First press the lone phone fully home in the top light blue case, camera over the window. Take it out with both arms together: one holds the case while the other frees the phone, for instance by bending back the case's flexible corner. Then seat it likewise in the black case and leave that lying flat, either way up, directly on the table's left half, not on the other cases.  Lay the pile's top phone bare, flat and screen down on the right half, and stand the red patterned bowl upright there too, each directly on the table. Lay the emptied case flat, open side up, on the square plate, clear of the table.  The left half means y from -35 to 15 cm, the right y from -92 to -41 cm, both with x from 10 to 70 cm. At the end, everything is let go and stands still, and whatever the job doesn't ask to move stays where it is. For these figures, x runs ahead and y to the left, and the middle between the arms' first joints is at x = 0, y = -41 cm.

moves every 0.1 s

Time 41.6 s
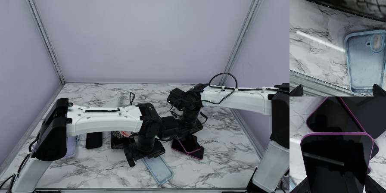C540 R548643352503600506593495535072 L499642323496600500592504540094

R481498481 L433462521499516495500
R463498465500497500490 L437473518499514496500
R446498452500494500490 L442480516499512497500
R437500447501492501490 L457484511499509496500
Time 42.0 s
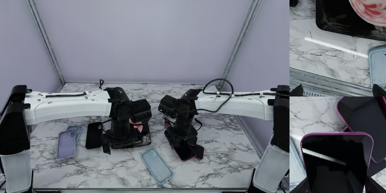C540 R540643343503600505591495540072 L481634329497600500595503532094

R433502448501492501490 L469488508499506496500
R453503469501497501490 L483493504499504497500
R473502487 L492496501499503497500
R491500501501504501490 L496498499499502497500
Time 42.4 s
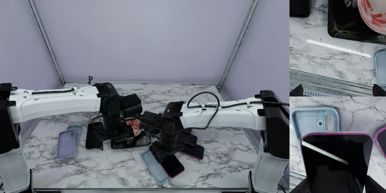C540 R524644327503600505587495550072 L474632331497600500596502528094

R496497508502504501490 L497498499
R496497507502502501490 L497498499
R495497506 L497497499
R496498506 L498496500
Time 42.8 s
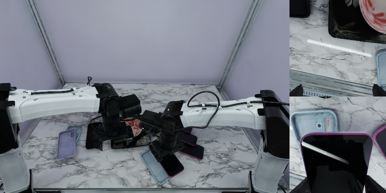C540 R524644328502600506588496548072 L473632331498600500596502527094

R497499506 L499496500
R499501504 L500498500
R500501502
hold
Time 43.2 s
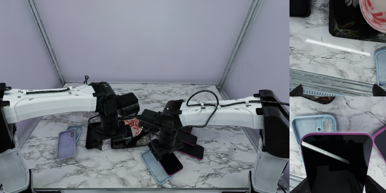C540 R524644329502600507588495547072 L473631331500600499596500527094

hold
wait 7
L491498503500504501500
L482497505500509501500
R489505495500498501490 L465493510500513501500
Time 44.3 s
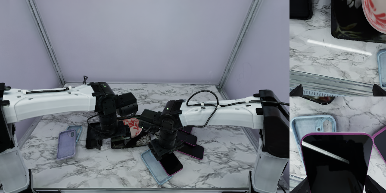C540 R524644329502600507588495547072 L471631331499600499597501525094

R478510491500496502490 L452488514500516501500
R473517489500495502490 L450485515500515500500
R471523487500495502490 L452486513500514501500
R482526490499497500490 L464491508499510502500
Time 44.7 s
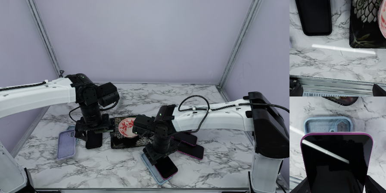C540 R518647327502600507586495551072 L457627337501600500599499516094

R491524494 L473496504499507502500
R496517498 L485499501499505502500
R499511498 L491500498499504502500
R502510496 L496499498499503502500
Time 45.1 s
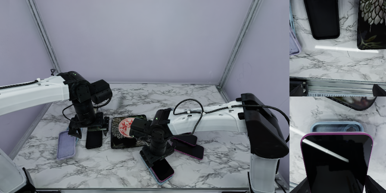C540 R515651327500600508585496552072 L451626339501600500599499512094

R504510496 L497499498
R505510495 L497499498
R505510495 L497499498
R505509496 L498499499
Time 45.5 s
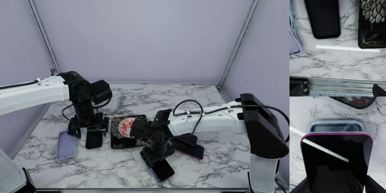C540 R516652326501600508586496552072 L451626338500600499599500510094

R503507496
R501504497
R499502498
R499501498
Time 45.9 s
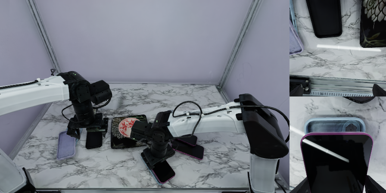C540 R516653326501600507586495551072 L450626338499600498599501510094

L501499502
L501499502
L502499502
L502499501
L502499501
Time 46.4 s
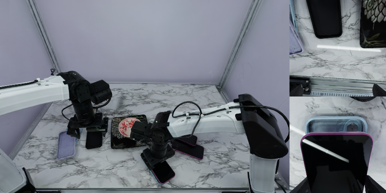C540 R516653326501600506586496552072 L450626338499600499599501510094

hold
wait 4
R498502503
R497505506500499499490
R495507508
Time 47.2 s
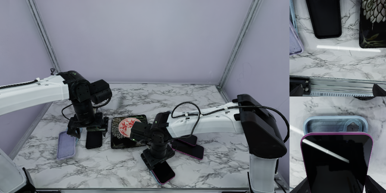C540 R516654326502600506585495552072 L450626338500600499599501510094

R493507510
R491502509
R490496508501498504490
R491497508501498503490
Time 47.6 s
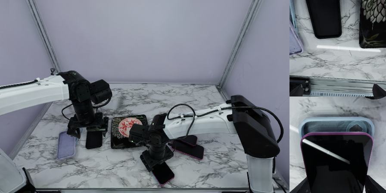C540 R516657326504600505585494552072 L450626338500600499599501510094

R493496507501498503490
R494496507501499503490
R494495507501499503490
R494495507
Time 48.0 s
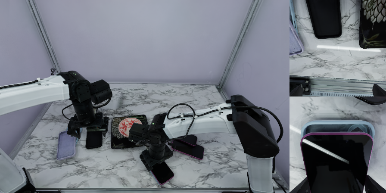C540 R515657327503600506585495553072 L450626338499600499599501510094

R495496505
R497498502
hold
hold
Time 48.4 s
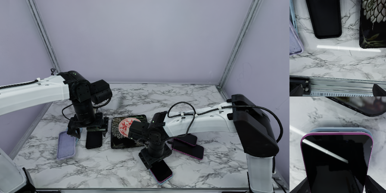C540 R514656328501600506585496553072 L450626338499600499599501510094

hold
R502501500
R503501501
R503501501
R503501501
R503501500
R503501500
R503501500
R503501500
R503501499
R503501499
R503501499
R503501499
hold
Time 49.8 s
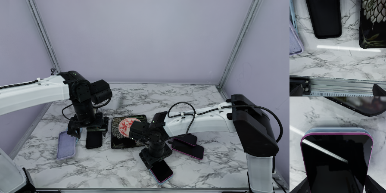C540 R515656328501600506585496553072 L450626338499600499599501510094

hold
hold
hold
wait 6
R499498500500500500514
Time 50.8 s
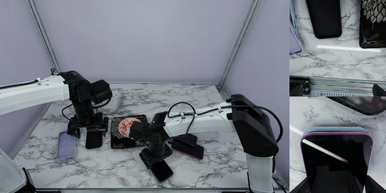C540 R515657328502600506585495553072 L450626338499600499599501510094

R499499500500500500514
R499499500500500500512
hold
hold
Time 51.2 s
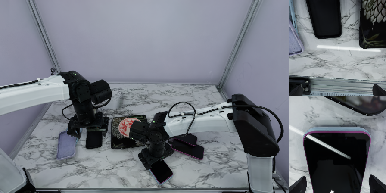C540 R515656328501600506585496553084 L450626338499600499599501510094

hold
R503497496498501497500
R507494492495501495500
R505492492495501495500
R502492493495501497500
R501496495496501497500
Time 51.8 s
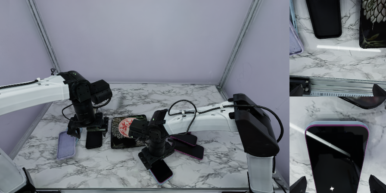C540 R516654327503600503584495553084 L450626338499600499599501510094

R501499496497501497500
R501500497498501498460
R502502498498501498460
R502503498499501498460
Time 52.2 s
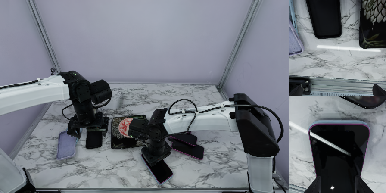C540 R515653326503600502585496553046 L450626338499600499599501510094

R502503498499501498485
R501503499499501498490
R501503499
R500503499
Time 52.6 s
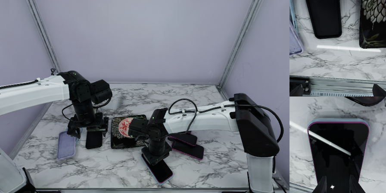C540 R515653326504600502585496553031 L450626338499600499599501510094

R500504499
R499509500
R497512501500500500500
R497515501
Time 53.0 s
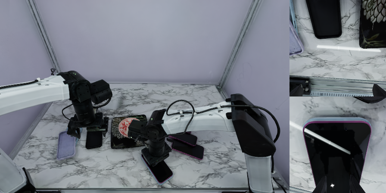C540 R516655326506600501585495553031 L450626338499600499599501510094

R498516501
R499517501
R503519499500500500500
R505517498
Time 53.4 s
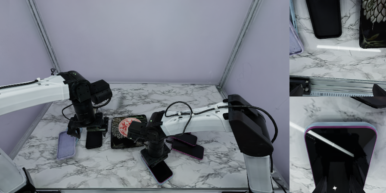C540 R515657326504600501585496553031 L450626338499600499599501510094

R505515498
R505514498
R505514498
R505513498
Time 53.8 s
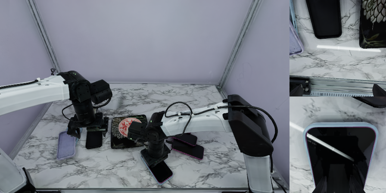C540 R515657326504600501585496552031 L450626338499600499599501510094

R505513498
R505512499
R505510499
R505510499
R505510499
R505509499
R505509499
R505510499
R505510499
R505509499
R505509499
R505510499
R505499500500500498500
R505488500501501497500
R499478504508501502506
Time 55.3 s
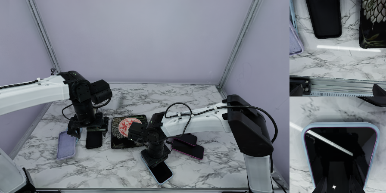C540 R515658326504600501585496552031 L450626338499600499599501510094

R492468508515502508506
R490465507527502517519
R490463504536502525515
R494466498541502528524
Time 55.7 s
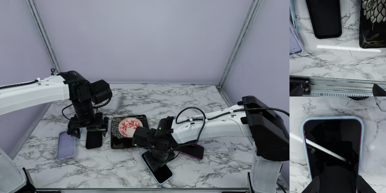C540 R518654325496598520586493551052 L450626338499600499599501510094

R491467500543502531515
R490470502543504532524
R492469502542505532515
R492470500539504531522
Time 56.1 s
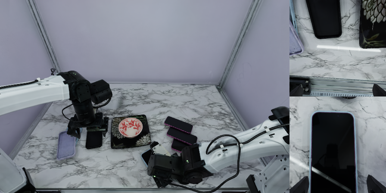C540 R521654320477583551585491552080 L450626338499600499599501510094

R493471497537503531513
R493481498528502526512
R493490499520502521505
R489495503512503516500
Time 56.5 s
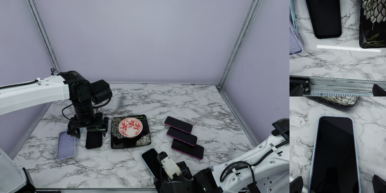C540 R523655316463565567584492553094 L450626338499600499599501510094

R489502504507503511500
R494508504505502507500
R498510503504502504500
R498503503504501504500
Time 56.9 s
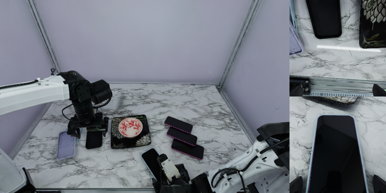C540 R521659317462561570586496551094 L450626338499600499599501510094

R499500502504501502500
R502500501503500500500
R503500501503500499500
R503499501503500498500
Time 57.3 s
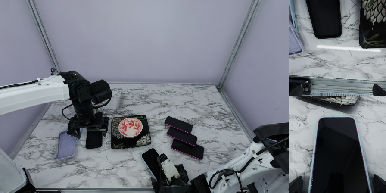C540 R521659318461559570586497551094 L450626338499600499599501510094

R503500501503499498500
R503500501503499498500
R503500501
R503500501502500498500
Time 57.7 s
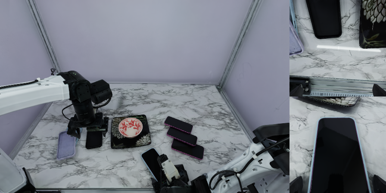C540 R521659318460558571586497551094 L450626338499600499599501510094

R503500501
R502500501
R502500501
R502500501
R502500501
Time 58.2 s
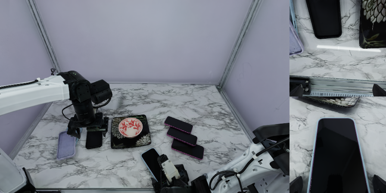C540 R521659318461558571586496551094 L450626338499600499599501510094

hold
R501500500500500499462
R501500500500500499462
R501500500499500499474
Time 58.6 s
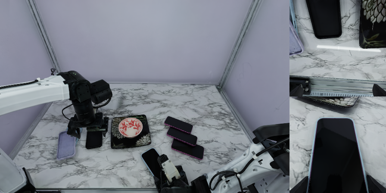C540 R521659318461558572586495551075 L450626338499600499599501510094

R500500500499500500481
R499500500499500500481
R499500499499499500481
R503491499499499497490
R508482500500499494490
R508468499500499494490
